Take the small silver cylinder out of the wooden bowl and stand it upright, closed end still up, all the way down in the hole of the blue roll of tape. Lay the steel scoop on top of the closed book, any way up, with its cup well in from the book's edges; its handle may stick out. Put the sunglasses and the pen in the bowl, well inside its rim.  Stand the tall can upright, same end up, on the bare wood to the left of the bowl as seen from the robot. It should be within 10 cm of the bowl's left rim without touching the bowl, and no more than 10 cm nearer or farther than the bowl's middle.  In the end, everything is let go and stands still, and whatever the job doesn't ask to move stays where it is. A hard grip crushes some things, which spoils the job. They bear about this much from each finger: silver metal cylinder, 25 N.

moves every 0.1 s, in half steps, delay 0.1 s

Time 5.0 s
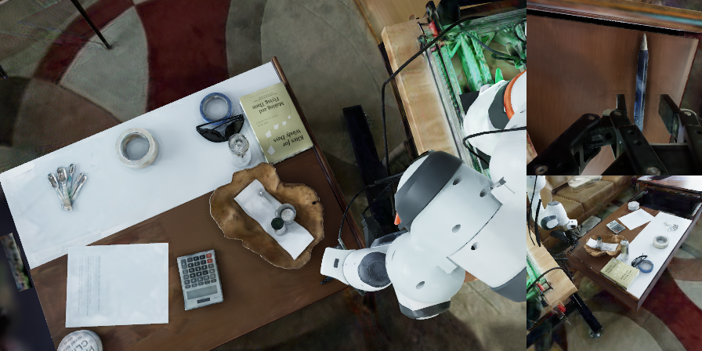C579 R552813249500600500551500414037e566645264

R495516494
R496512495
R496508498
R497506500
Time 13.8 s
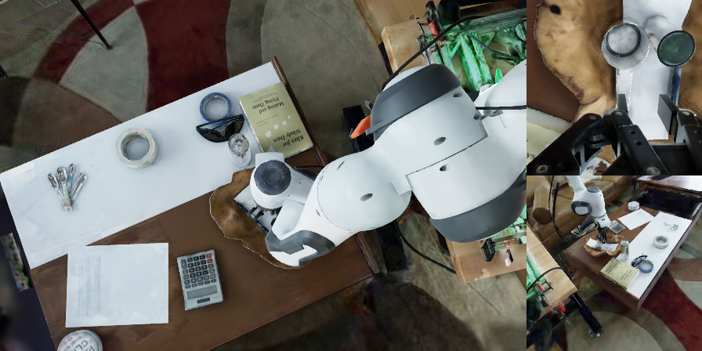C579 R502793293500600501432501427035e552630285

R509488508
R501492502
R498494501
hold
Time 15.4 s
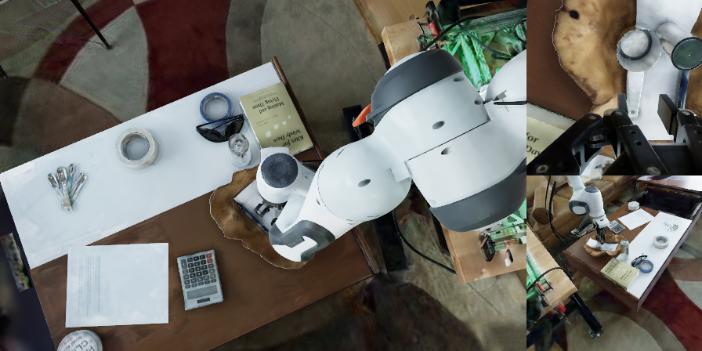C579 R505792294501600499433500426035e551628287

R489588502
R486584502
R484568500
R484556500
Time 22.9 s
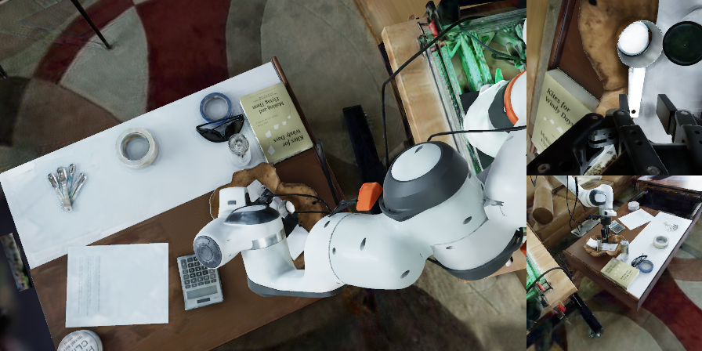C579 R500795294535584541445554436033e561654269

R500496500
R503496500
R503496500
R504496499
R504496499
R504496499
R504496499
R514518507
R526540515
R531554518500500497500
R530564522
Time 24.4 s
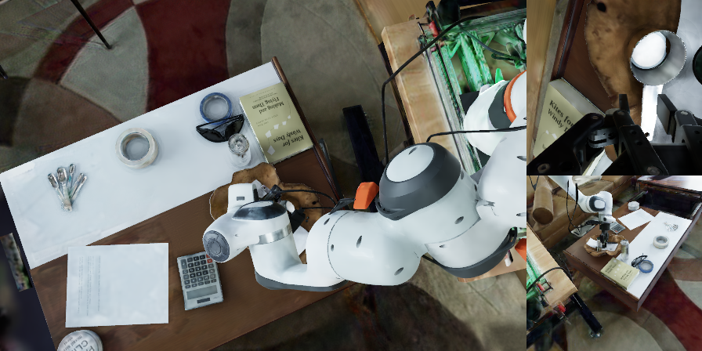C579 R506802298538582542447557437033e561658270

R490526498497498505500
R489518496497498505500
R489514494497500505500
R489512494
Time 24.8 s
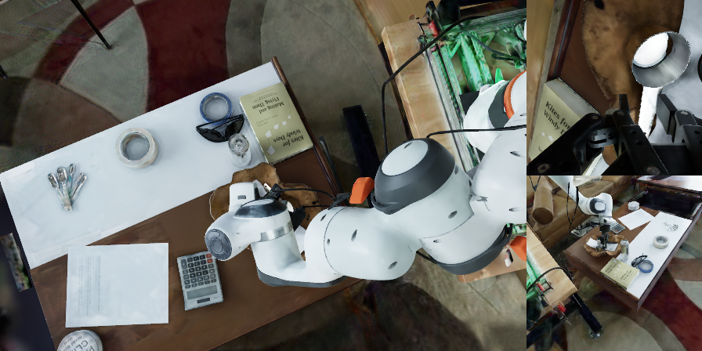C579 R506804299537582542447557437033e560659271

R491512492
R492510494
R495508497
R497504500
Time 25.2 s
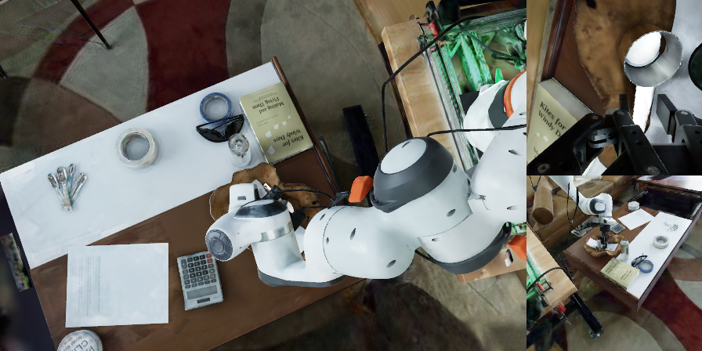C579 R505805298536584541446555436033e560659272

hold
hold
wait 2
R503506503499506498495
R504508505495514497495
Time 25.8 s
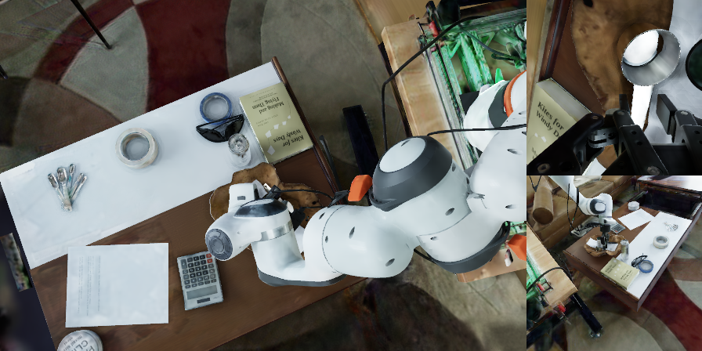C579 R505805298536584541445554436033e559659272

R505510503495516497500
R505510503492516497500
R506510500495512497500
R507508496495508497500
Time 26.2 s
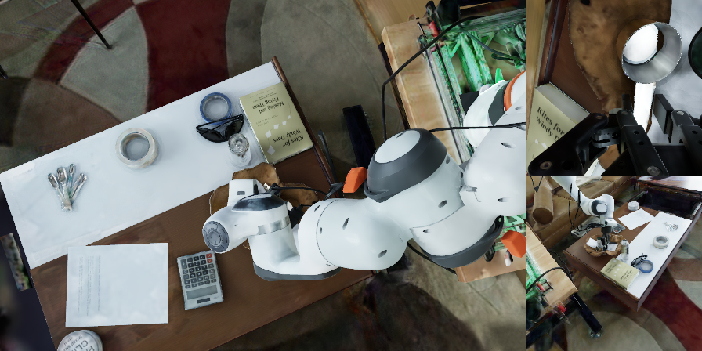C579 R505807299538585538442553438028e557659275

R509506495497506497500e491500511
R509504495497504497500e492500509
R509504495
R509504495
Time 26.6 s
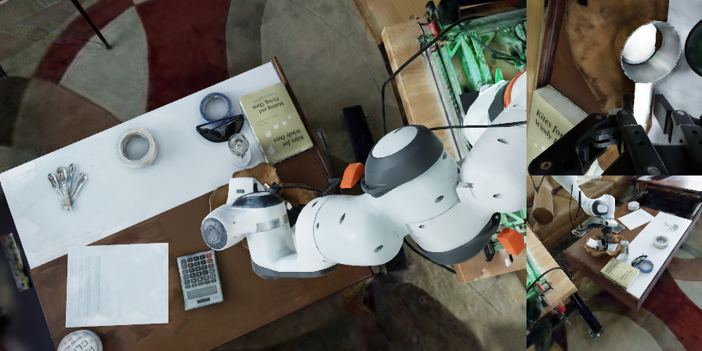C579 R505807299539585536441553439028e556659276

R509504495
R509504495
R509502495
R509502495
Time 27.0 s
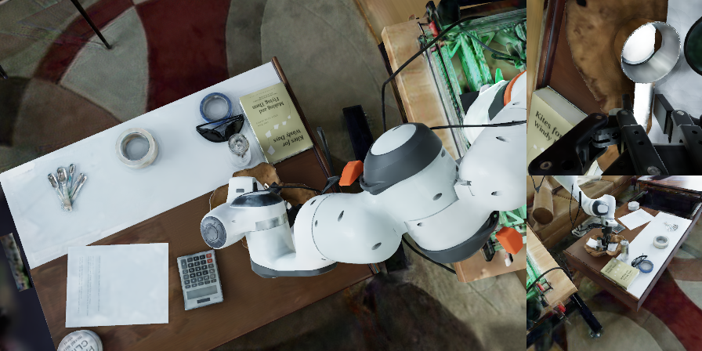C579 R505807299539585535441553439028e556659276

R510502496
R509502498
R509502498
R509502498
R507502499
R507502499
R507502499
R507502499
R507502499
R507502499
R507500499
R506500500
R506500500
R507502502506502492472
R510502502511502488472
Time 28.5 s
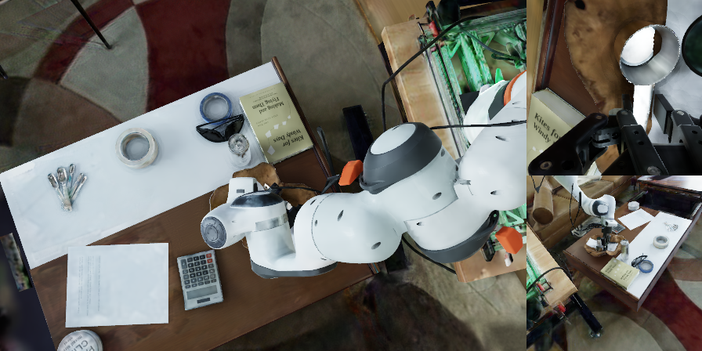C579 R505807298540585535441553439027e556659277

R505504503511502488474
R497504508508500493481
R495504510506500498481
R495504512504498499482
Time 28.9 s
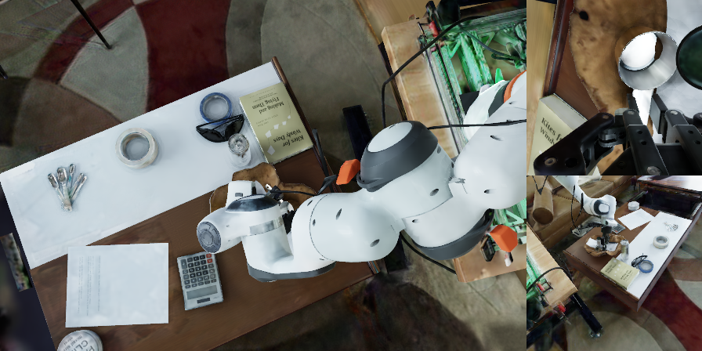C579 R507807297544582536442557441018e555661278

R495504512
R495504512
R495504512
R495504512
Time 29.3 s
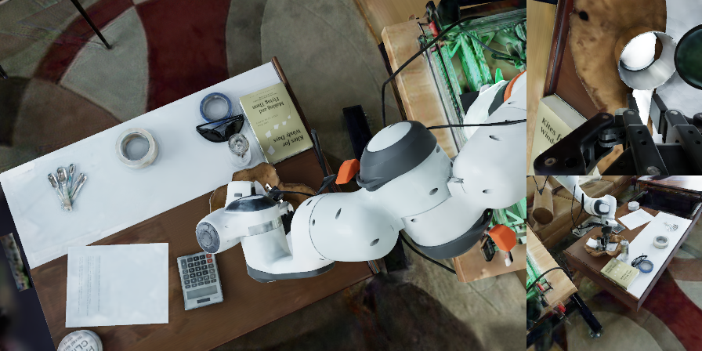C579 R507807297545582536443557441018e555662278

R495504512
R498504510
R499504508
R499504508
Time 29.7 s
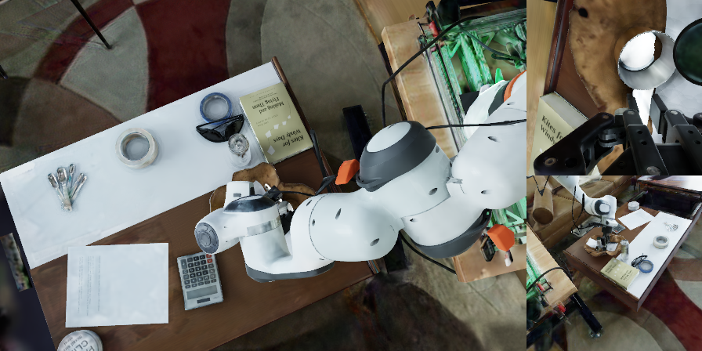C579 R506807298545581537443558442018e555663278

R499504508
R499502508
R499502508
R499502508
R501502507
R501502507
R501502507
R501502507
R501488510
R502474511
R503450513
R505428515
R506416510
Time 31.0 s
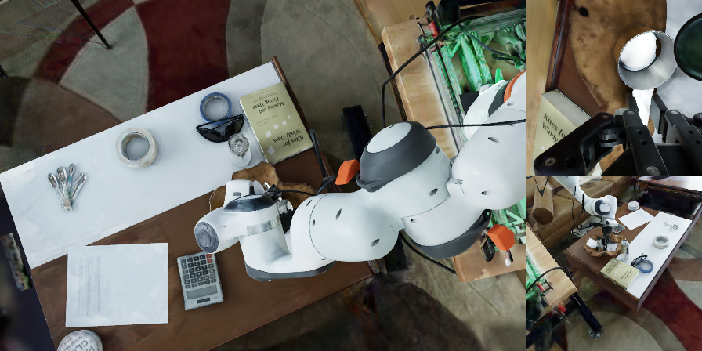C579 R506806299545581538443559442018e555662278

R507408502
R510422494
R512438490
R514452488
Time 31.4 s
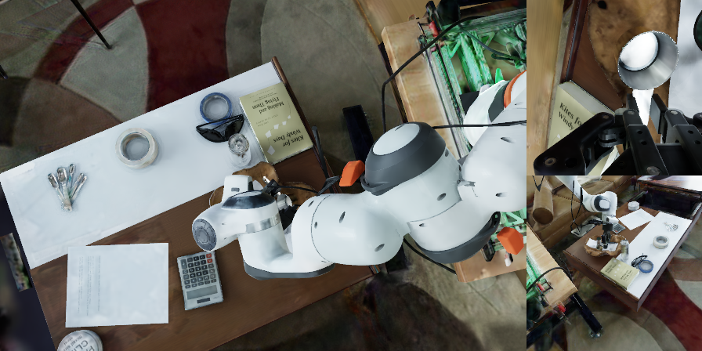C579 R505800301544580540442559444018e556657276

R513462491
R511466491
R508466491494498500490
R506468492
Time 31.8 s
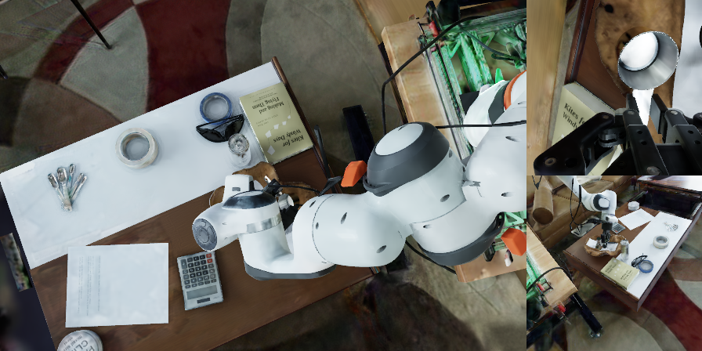C579 R506798301544580540443559443018e556655275

R507474496
R510484502
R511494506
R509504508
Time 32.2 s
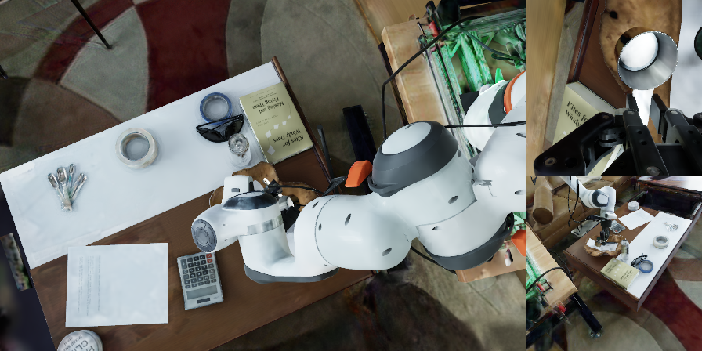C579 R506794299544581538443558442018e557651274

R505508503
R502510499
R497508497
R495506497
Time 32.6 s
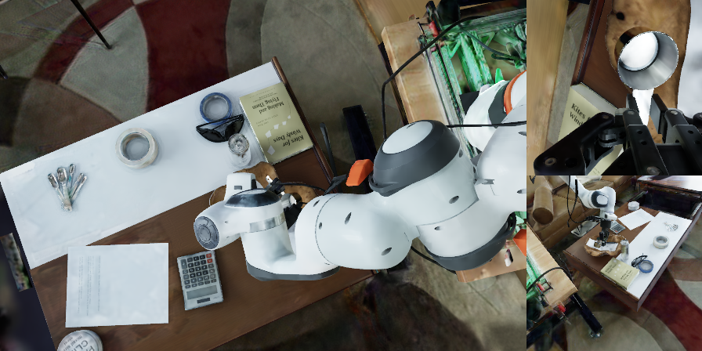C579 R507794300544581538443558442018e557650274

R493506498
R494504500
R494504500
R494504500
R494504500
R494504500
R497506500
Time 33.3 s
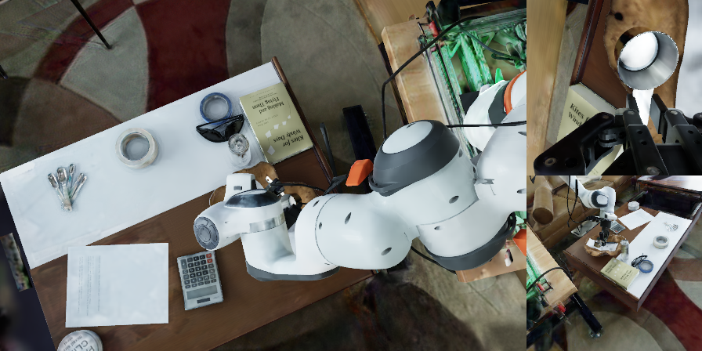C579 R507794300544581538443558442018e557650274

R500506500
R503506500
R503504500
hold
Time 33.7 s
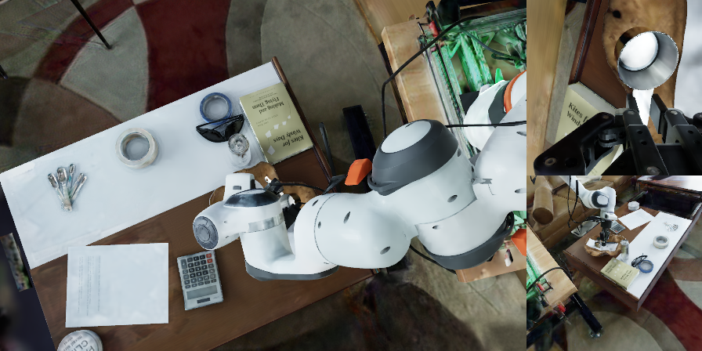C579 R507794300544581538443558442018e556650274

hold
hold
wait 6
R514494528495498504490
R527492556492498509490
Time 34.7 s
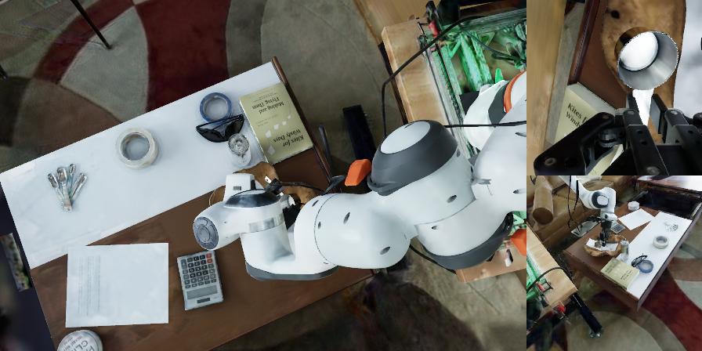C579 R507795300544581538443558442018e556650274

R537486603481496521490
R547474639472492529490
R542460667462490538490
R536446678454488545490
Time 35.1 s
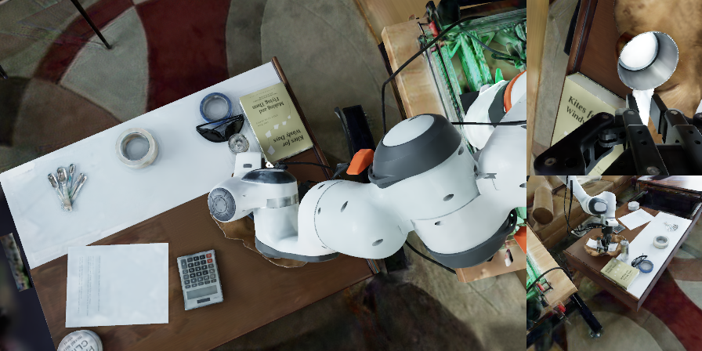C579 R508798314534588532437547438018e555645278

R512444672451488548490
R505442618464490534490
R480444599465490533490
R474448562475490527490
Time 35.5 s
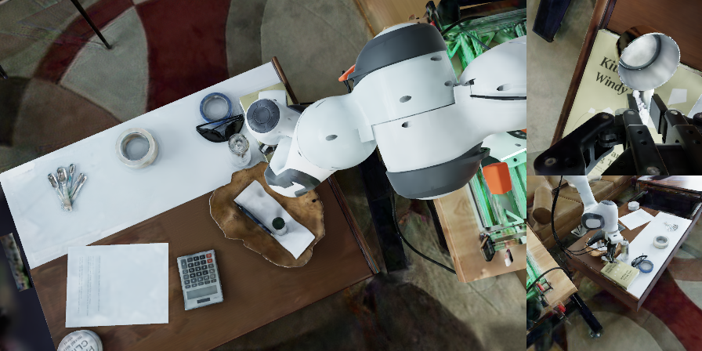C579 R510796339515598514431520430018e544633301

R456464562477488531490
R445476577477486531490
R438496581478488530490
R430510584481488527490
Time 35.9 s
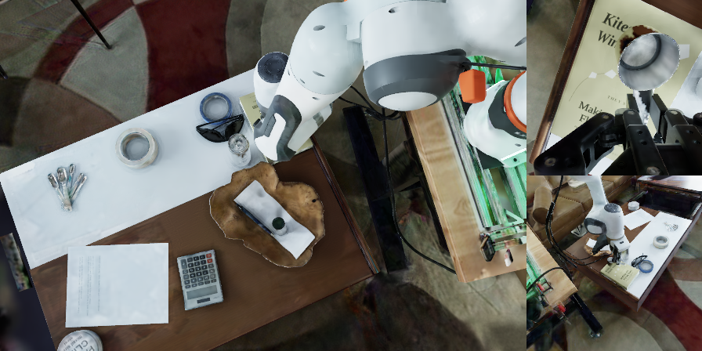C579 R503793350501600500431500427018e542628328

R440528565490490519490
R453548541498490513490
R474556510502490506490
R486556491505488503490
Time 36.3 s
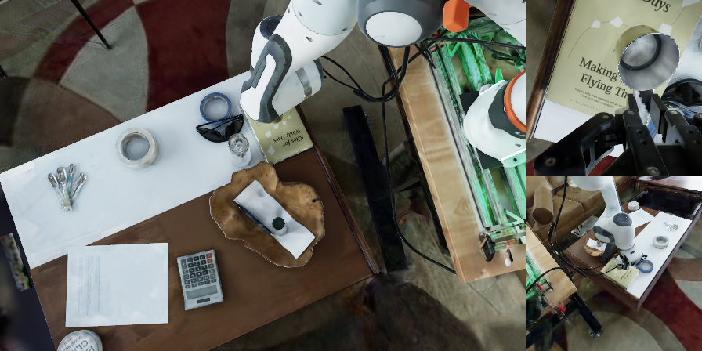C579 R495794361491599492431488428018e544631347

R492544488504488502490
R496532495505490503490
R497520503505490503490
R498512507507490502490
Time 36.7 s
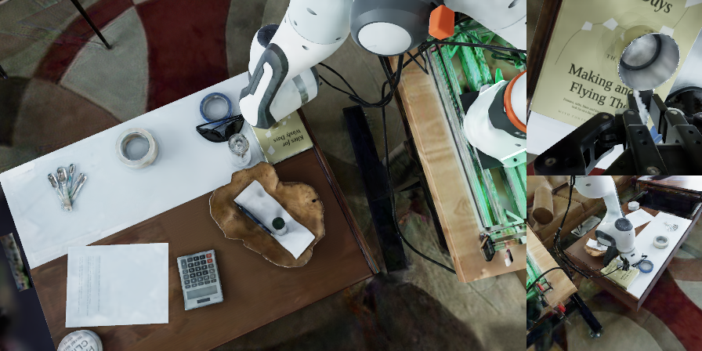C579 R494800359491599491432487428018e543636347

R498506507507490502490
R501504507507490502490
R502506506507490502490
R505506506507490502490
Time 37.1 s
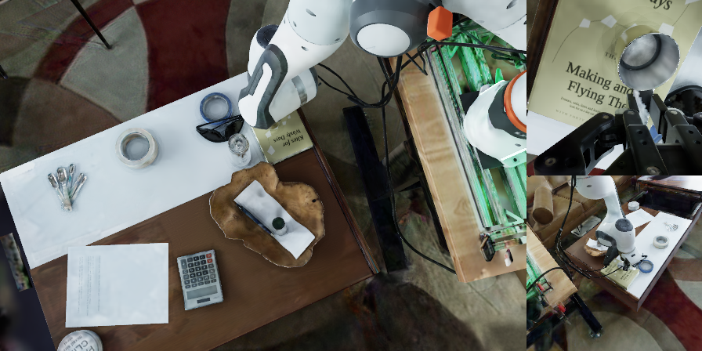C579 R493800359491599491432487427018e543637347

R505506506507492502490
R505504503504494502490
R504502502
R504500502
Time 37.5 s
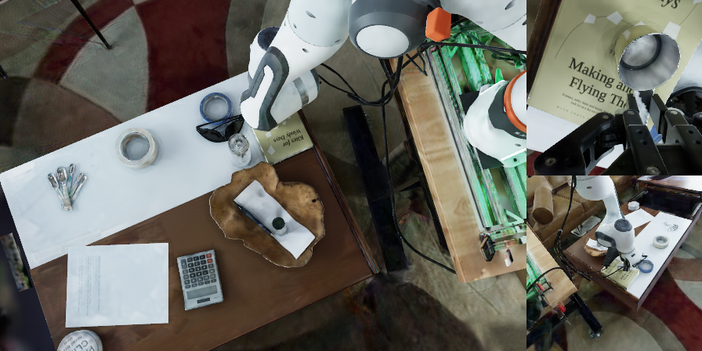C579 R493801360490599493435488425018e543638347

R504500502
R504500502
R504500502
R504500502
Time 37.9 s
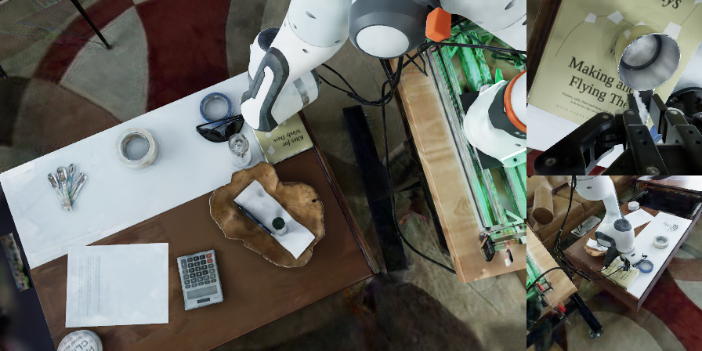C579 R493801360490599493436488424018e543638347

R504500502
R504500502
R503500500
hold
R503500500500502500518
R503500500500502500518
R503500500500502500518
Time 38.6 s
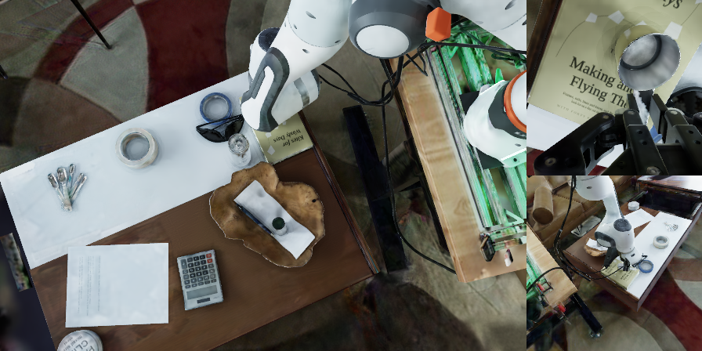C579 R493801360490599493436489424022e543638347

R499500498500500500510
R495496497
R492494497
R492494497
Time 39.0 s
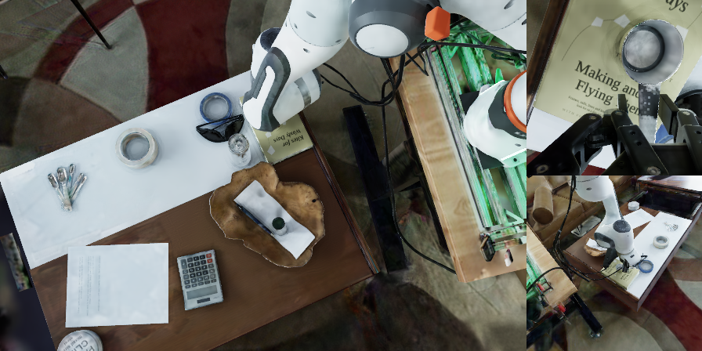C579 R494802360490599494435489425036e543638348

R492494497
R493496498
R493496498
R494496500
R497496500
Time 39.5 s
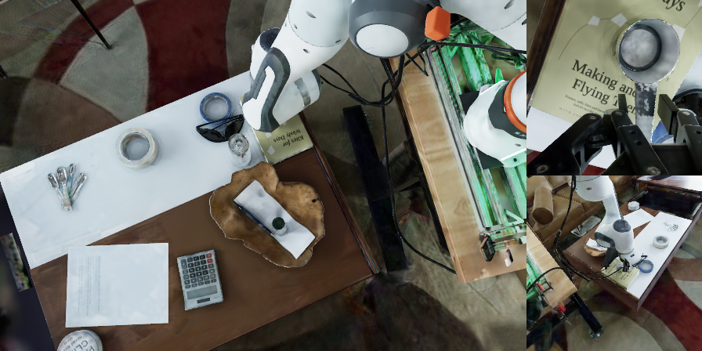C579 R494801360490599494436489424036e543638348

R499470498
R500442497
R498398486502498496540
R503360473502496493540
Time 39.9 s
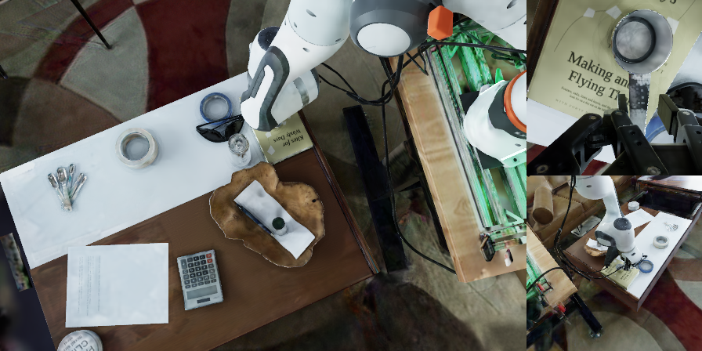C579 R491798360489599494436488424036e543635346

R496340437504494486540
R492332406504492483540
R483354374507492481532
R480380355508492482523
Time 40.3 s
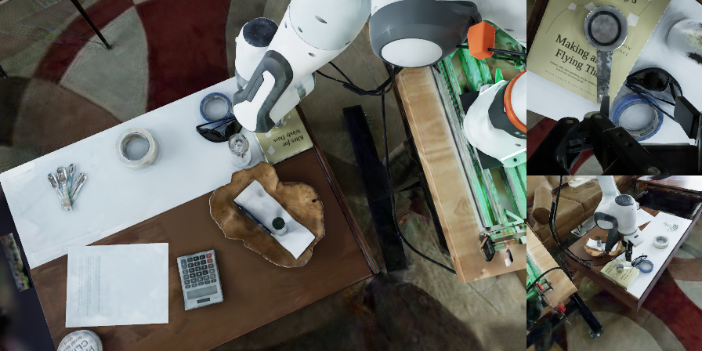C579 R486779353492600496441492420069e545620334

R483424364508494482514
R484460381508496485505
R495504430505500488500
R497534469503502492500
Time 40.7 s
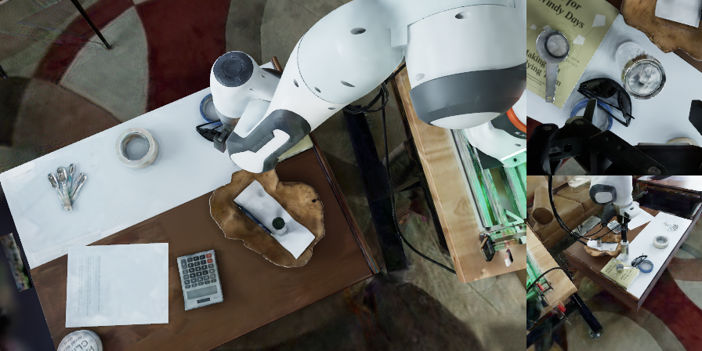C579 R480766330497600499445498416088e549611314

R500538500502504493500
R499534517502506493500
R496526514502506496500
R495518510500504497500
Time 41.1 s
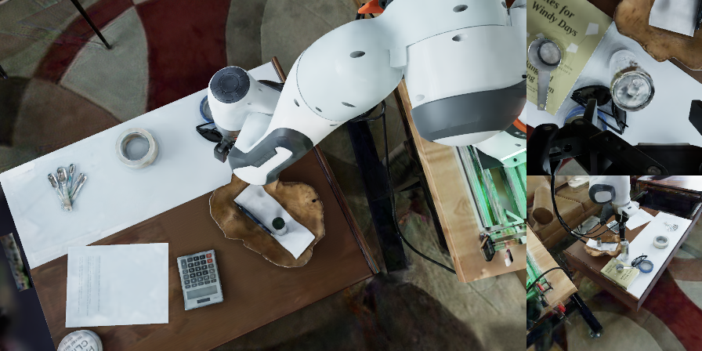C579 R481768327499600500446500416088e548612310

R494514505
R494512505
R495512504
R497510503
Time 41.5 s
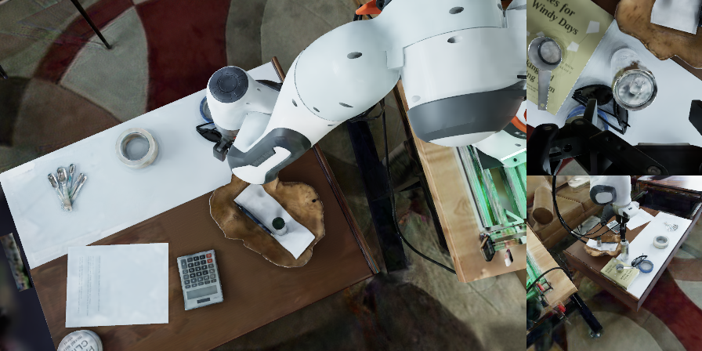C579 R480769328499600500445500417088e548613310

R500506500
hold
hold
hold
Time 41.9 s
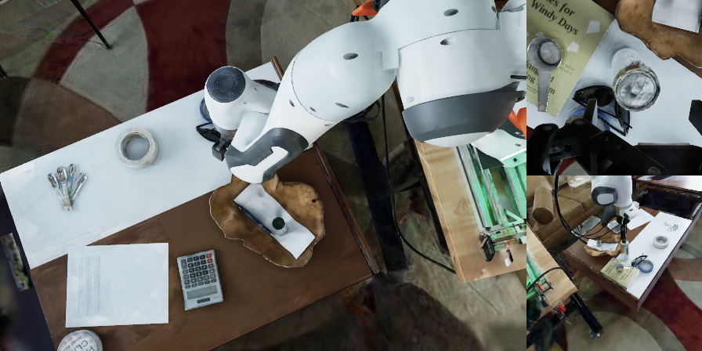C579 R480770328500600500444500417088e547615310

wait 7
R503520500499476498500
R504544502499450498500
R504560502499450498500
R499572508498460501500
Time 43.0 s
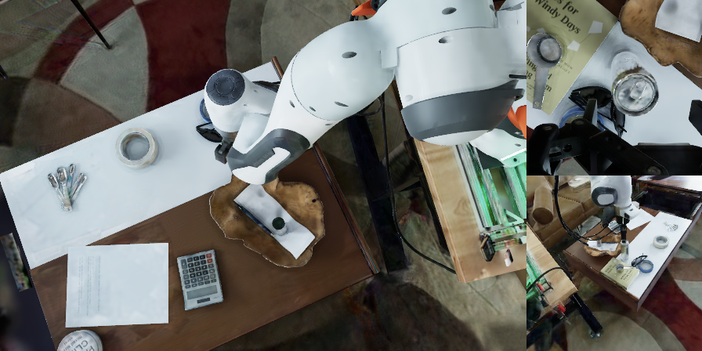C579 R481772327502600500454501411088e547616311

R491566511501474504500
R485554510502484506500
R482540507501490507500
R483530504501494507500
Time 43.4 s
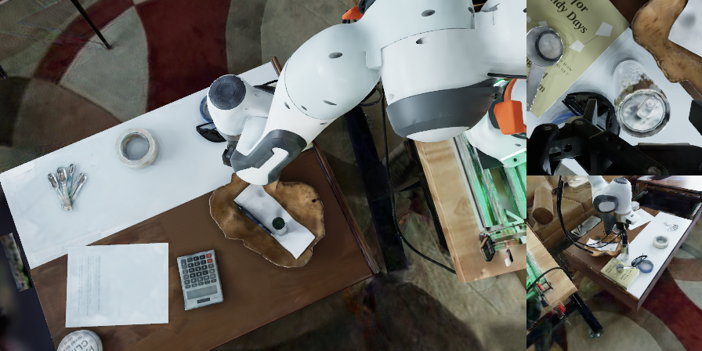C579 R483779328503600500465501406088e544621313

R484520506500494506500
R485516507500494506500
R485512507500496506500
R488512508500496506500
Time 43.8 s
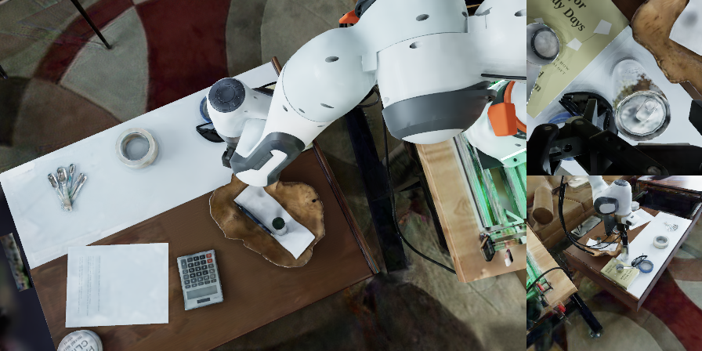C579 R482781327503600500465501406088e544623313

R488512508501496504500
R490512506501496504500
R491512505501496504500
R494508505
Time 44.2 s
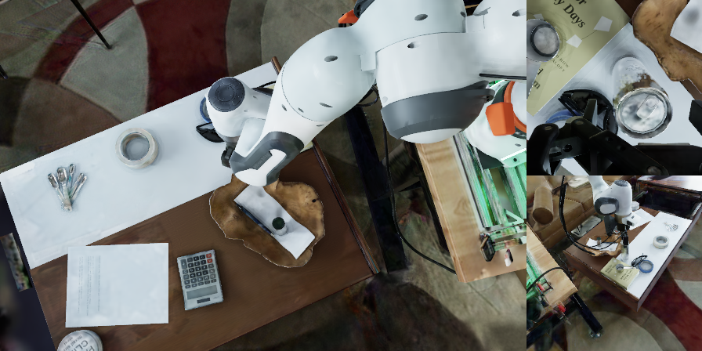C579 R481782328502600500466501406088e543623314

R497506503
hold
hold
R499496498
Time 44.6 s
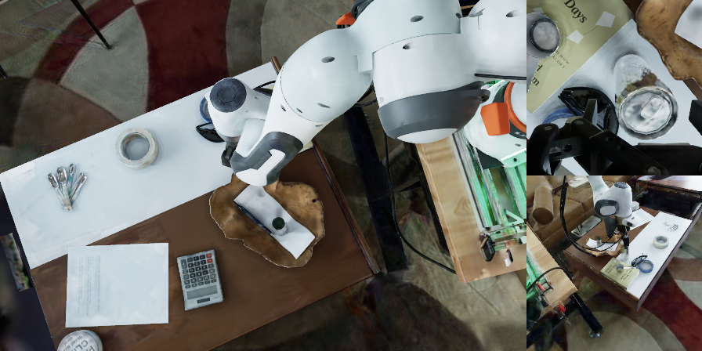C579 R481783329501600501468501405088e543625314

R500496497
hold
hold
hold
hold
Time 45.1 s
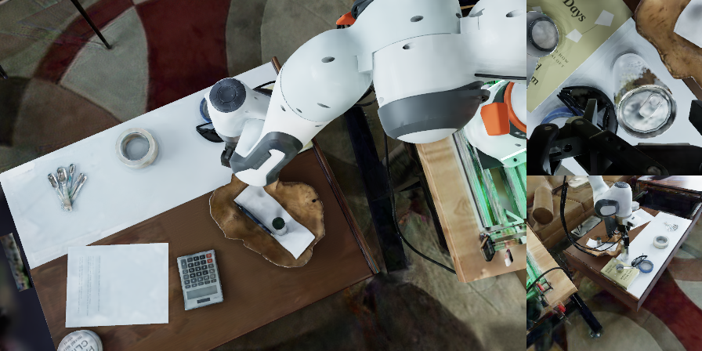C579 R480783328501600500468501405088e543625314

hold
hold
R503496500500500500465
R503496500500500500465
